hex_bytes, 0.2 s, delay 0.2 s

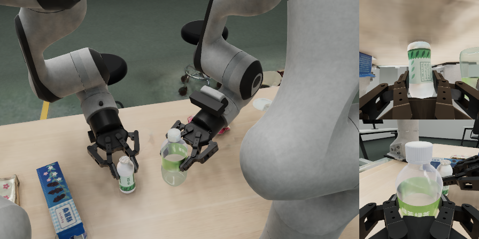R -12 551 546, -66 33 -68, -71 1 70, 58. L -134 566 526, 43 41 -80, 88 -1 47, 37. Camera 629, 0 62 79, 100 0 0

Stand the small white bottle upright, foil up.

7FF8097FD7F6801802C9A800800800800800800FEA
